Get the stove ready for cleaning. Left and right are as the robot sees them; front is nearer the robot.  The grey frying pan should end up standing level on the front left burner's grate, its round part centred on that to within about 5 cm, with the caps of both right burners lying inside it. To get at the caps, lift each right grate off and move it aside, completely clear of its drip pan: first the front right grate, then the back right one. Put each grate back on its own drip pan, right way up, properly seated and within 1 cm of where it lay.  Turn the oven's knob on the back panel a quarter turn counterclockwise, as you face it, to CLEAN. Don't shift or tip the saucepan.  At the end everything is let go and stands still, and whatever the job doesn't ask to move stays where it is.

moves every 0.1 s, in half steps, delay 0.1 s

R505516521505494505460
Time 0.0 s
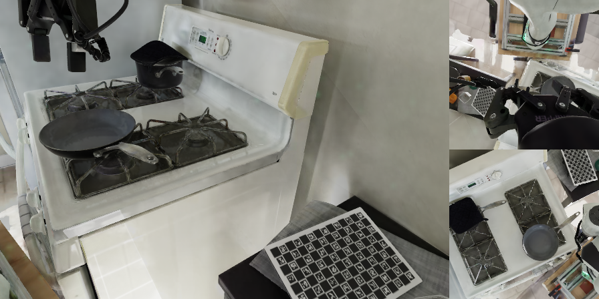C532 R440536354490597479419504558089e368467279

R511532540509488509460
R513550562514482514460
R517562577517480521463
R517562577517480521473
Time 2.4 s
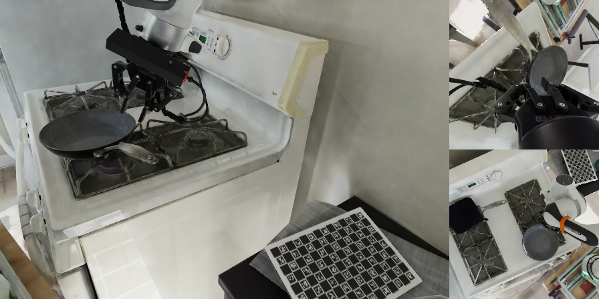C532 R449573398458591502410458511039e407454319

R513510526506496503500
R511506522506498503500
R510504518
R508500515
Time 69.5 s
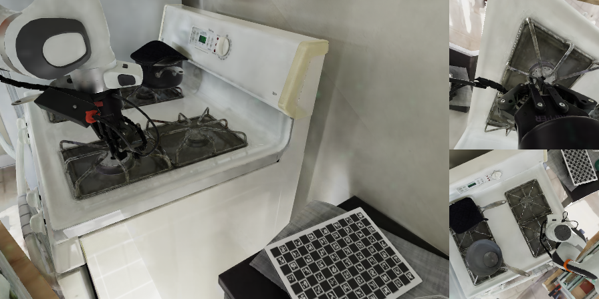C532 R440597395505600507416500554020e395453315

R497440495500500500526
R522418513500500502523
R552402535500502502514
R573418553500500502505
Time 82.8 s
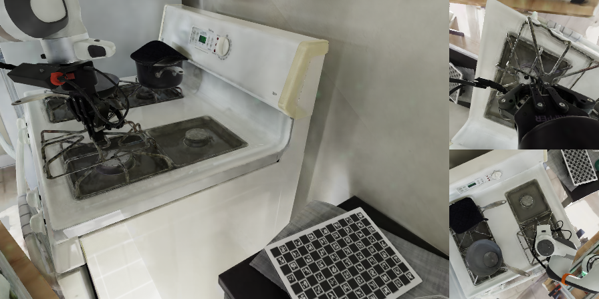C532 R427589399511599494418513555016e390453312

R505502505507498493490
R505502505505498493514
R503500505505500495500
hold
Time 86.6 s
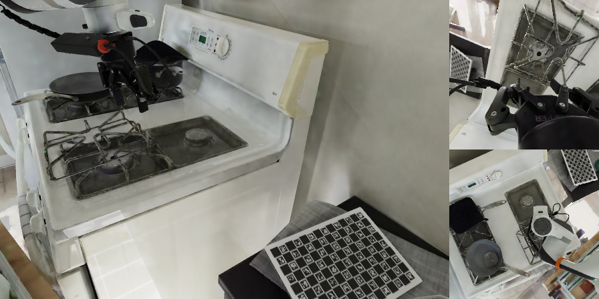C532 R450575410510599497419510558081e396453318

R578520561503496508500
R588518567503496508500
R573518557503496508500
R577526557503496508500
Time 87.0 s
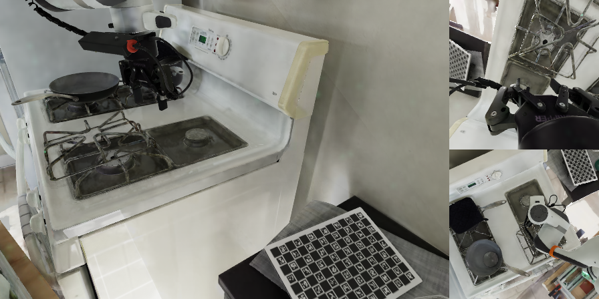C532 R460576416508600497419508558081e403454325

R579534557503496510500
R586538563503498510500
R569534554503498510500
R564546551503498510500
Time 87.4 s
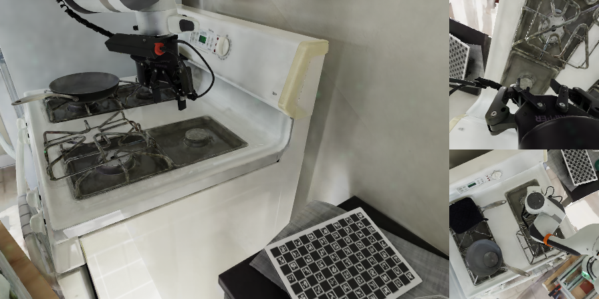C532 R470579421506600498419506558081e410456332

R554552548503496510500
R550554545503496508500
R549552543503498508500
R543546540505498507500
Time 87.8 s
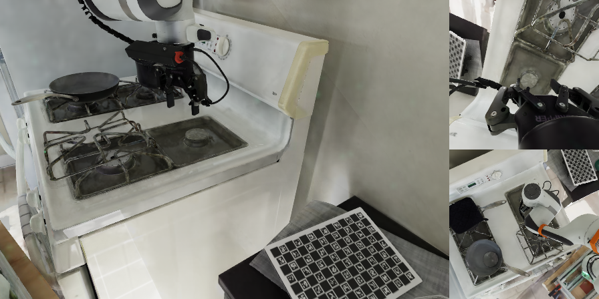C532 R476584424503600497419504558081e416459339

R537542536505498507500
R532536533505496505500
R528534530505496505500
R526532530508498503500
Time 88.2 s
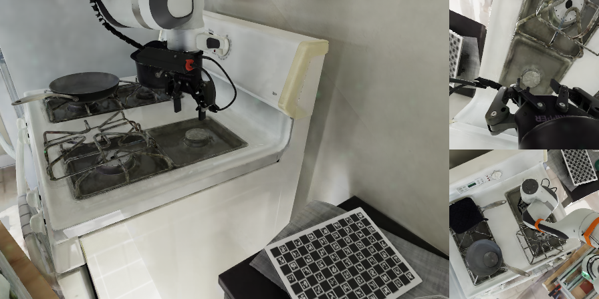C532 R479588426501600496419503558081e420462343

R524532528508498503500
R524532528508498503500
R524532528508496503500
R522526527508496503500
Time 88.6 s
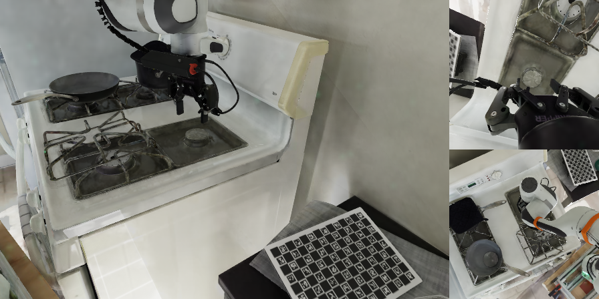C532 R480590427500600496419502558081e422463344

R521522525508498501500
R519520523508498501500
R517518523506498501500
R515516522506498501500
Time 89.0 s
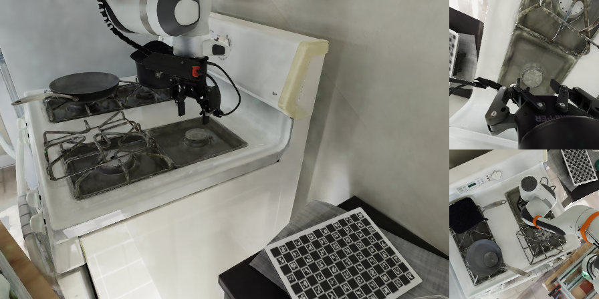C532 R481591427500600496419502558081e423464345

R515516520506498501500
R514516518506498501500
R508512513
R503508508
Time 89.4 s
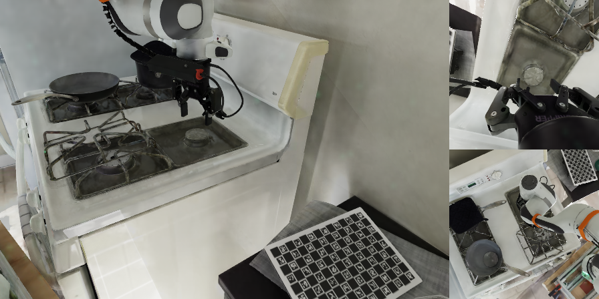C532 R483593429499600499418500558081e424465347

R497500506
R495496503
R496494499
R499496496
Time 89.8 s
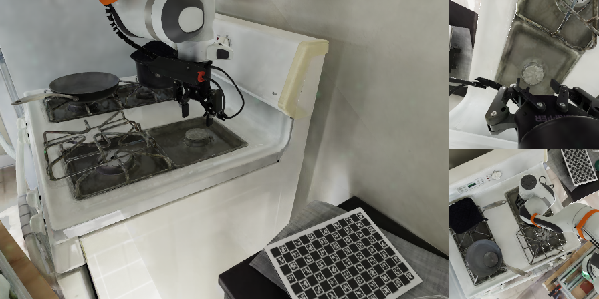C532 R483593431500600500418500557081e424465348

R499496494
R499496494
R499496496
R497496495
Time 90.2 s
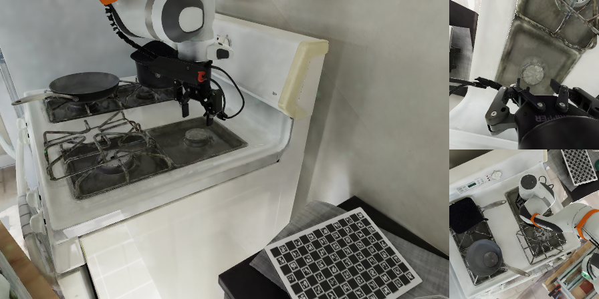C532 R483593431500600500418500557081e424465348

R497496495
R497496495
R495514495
R495528495
R495538495
R496542499
R500542502
R501540504
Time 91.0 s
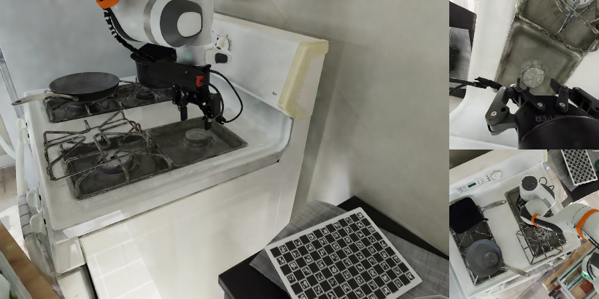C532 R482597429499600499418500557081e425466348

R501536504
R503534505
R503534505
R503534505
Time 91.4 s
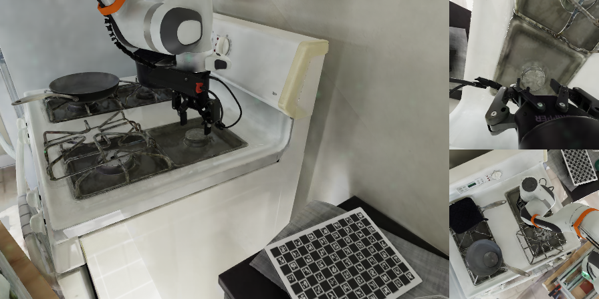C532 R482600429499600499418500557081e426467349

R503528505
R505522505
R505518505
R505514505
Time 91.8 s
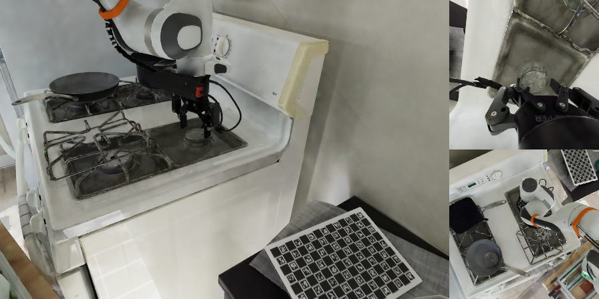C532 R482602429499600499418499557081e426467350

R505514505
R505514505
R503512505
R503510505
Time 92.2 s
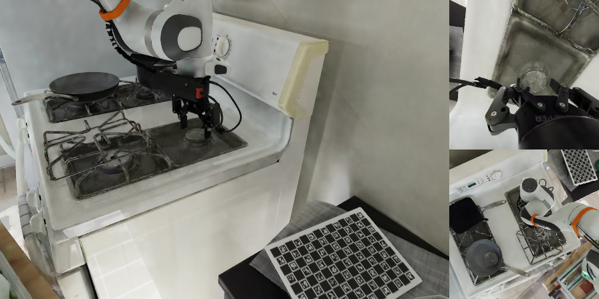C532 R482603430499600500418499557081e427468351

R504504503
R504500503
R504498503
R504496503
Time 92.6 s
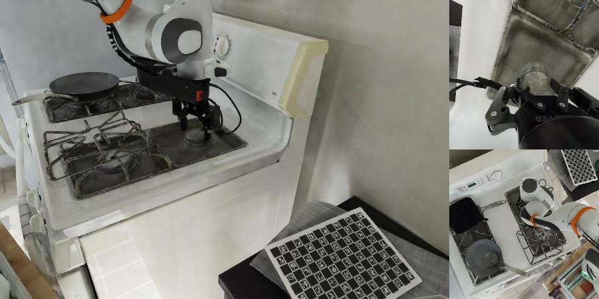C532 R482604430499600500418499557081e427468351

hold
hold
hold
hold
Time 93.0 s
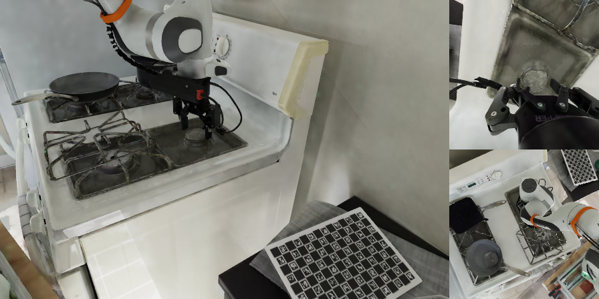C532 R482603430500600500418500557081e427468351

hold
R498502498500500500460
R498500500500500500460
R498500500500500500460
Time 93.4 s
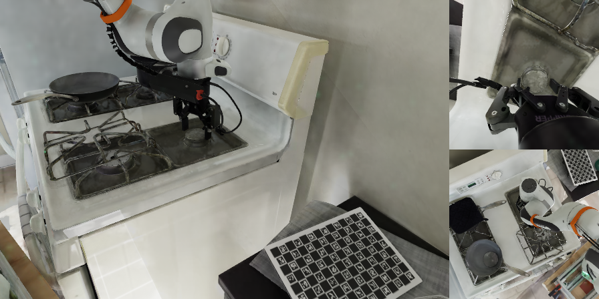C532 R482603430500600500418500558069e427468351

R498500500500500500460
R498500498500500500460
R498500498500500500460
R498500498500500500460
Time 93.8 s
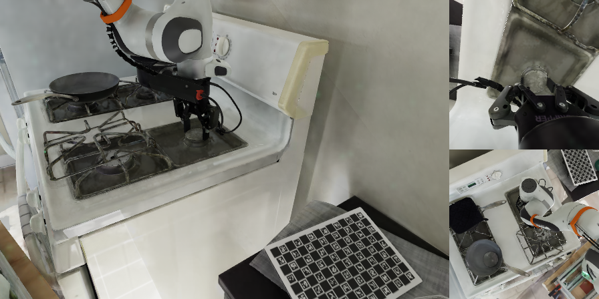C532 R482603430500600500418500558064e427468351

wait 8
R498470498
R498440498
R485398506500498500490
R468362510502496500490
R444372523504492501490
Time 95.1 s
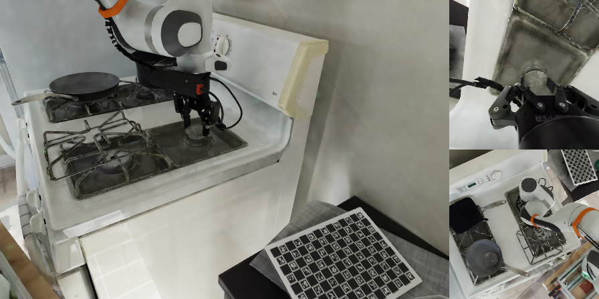C532 R482596431501600500418501557064e424466348

R421396529506490501490
R407426531506490503490
R423458519503492505490
R423468519503492505490
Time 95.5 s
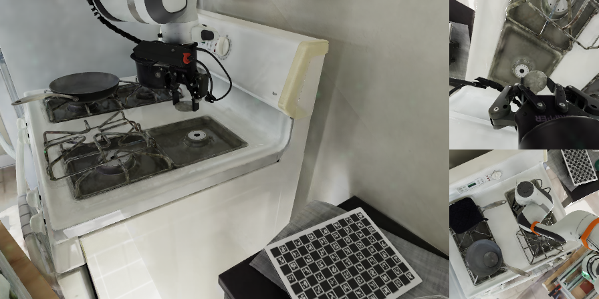C532 R472583437503600503415501552064e418461344

R422470521505492505490
R411466528507492505490
R426468522505494505490
R424466526508492503490
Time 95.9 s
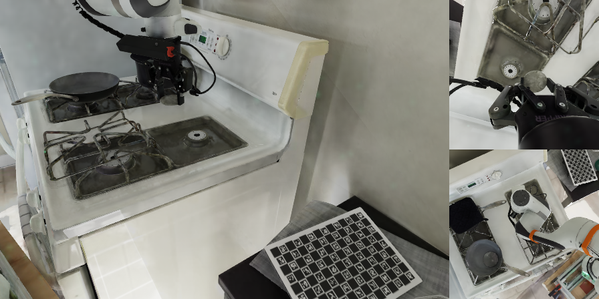C532 R461581441502600504412500548064e414460342

R421464527508492503490
R413462532510490503490
R430468527508492503490
R427470530508494503490
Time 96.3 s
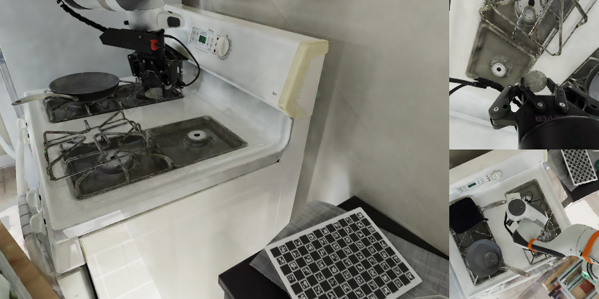C532 R451578445501600506410499543064e411459341

R427472534510494501490
R418472541510492501490
R433476535510494501490
R430478539508494503490
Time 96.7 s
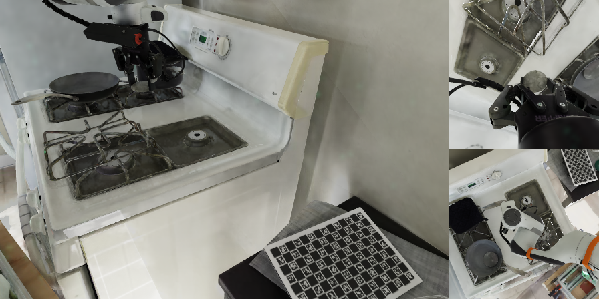C532 R440576450501600508408498540064e409459341

R431480545508494503490
R424482554508494501490
R440482550508496501490
R439488558508496501490
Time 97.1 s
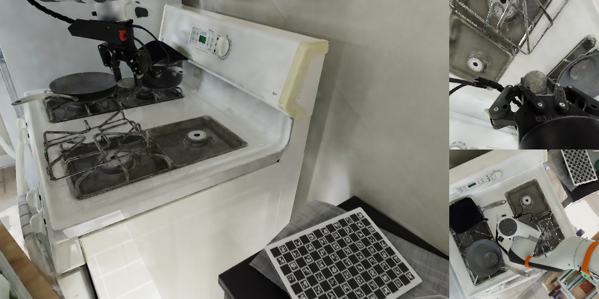C532 R429574454501599511407497537064e407459342

R443494565506494501490
R435500576506494501490
R448500567506496501490
R446502571506496501490
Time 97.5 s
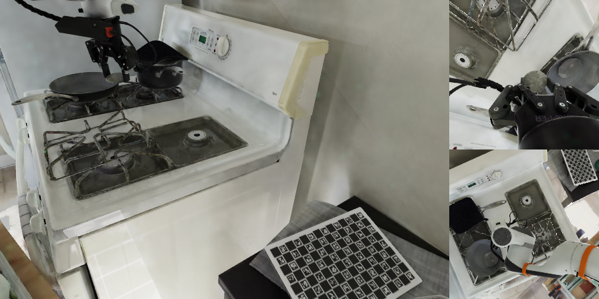C532 R420574461501599512406496535064e406460345

R443502575506496501490
R434502582506494501490
R446500569506496503490
R443502573506496503490
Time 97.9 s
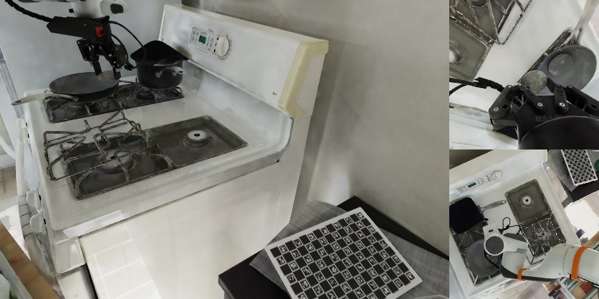C532 R411575468501599514405496532064e406462350

R443502575506496503490
R434502582506496501490
R446500569504496501490
R446512571500496502490
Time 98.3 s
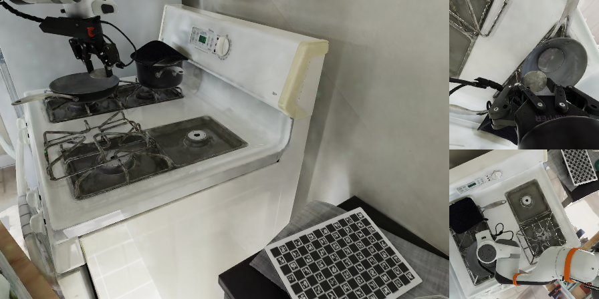C532 R403576476501599515405496530064e405465356

R447522573494496503490
R461522563492498503490
R470532556486498502490
R479538550482500501490
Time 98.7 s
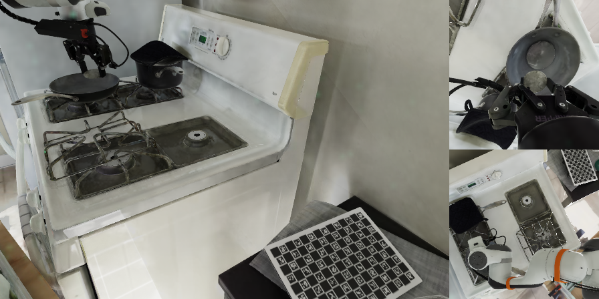C532 R396580482500599513404496529064e405470363

R485540546480500501490
R488540545480500501490
R492532543484500502490
R495528536488500500490
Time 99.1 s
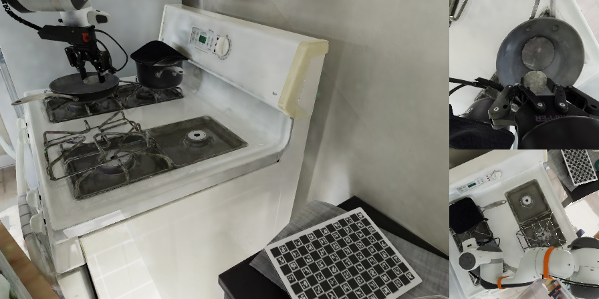C532 R393587486500600503404499529064e405477371

R498520530492502501490
R501514522494502501490
R501508518
R502506514
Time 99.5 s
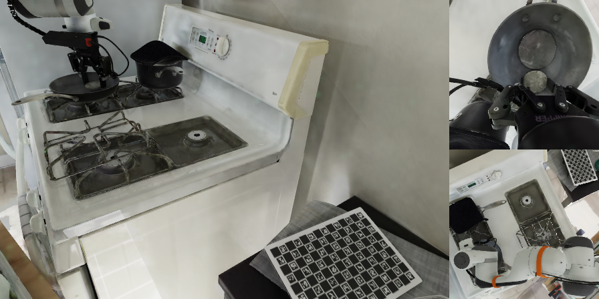C532 R393592488500600501404500529064e405482376

R502506512
R503508510
R501504510
R501500510
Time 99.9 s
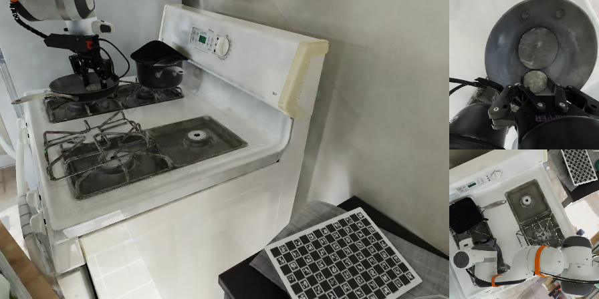C532 R393593489500600500404500530064e405483377

R503500510
R503500510
R503500510
R503500508498500500514
R503502506498500500512
R503502505500500500512
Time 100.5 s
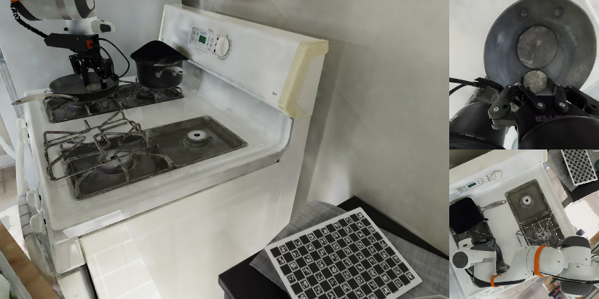C532 R393593490500600500405500530069e405484378

R502500502500498500506
hold
R498494498
R497494495
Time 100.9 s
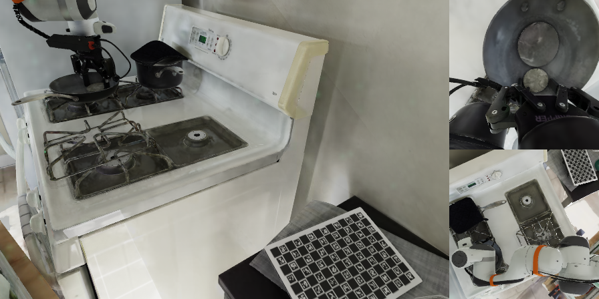C532 R393594490500600500405500530076e405485378

R499496496
R499496494
R499496494
R501496494
R501496494
R501496494
R501496496
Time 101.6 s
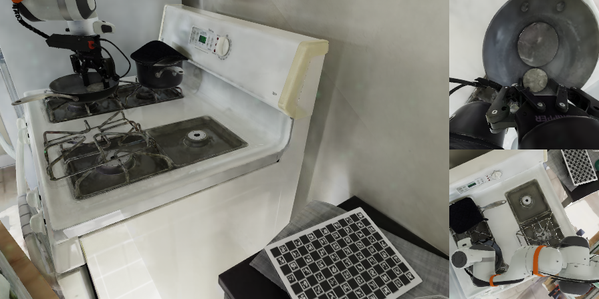C532 R393593490500600500404500529076e405485378

R501498496
R499498496
R499500496
R499500496
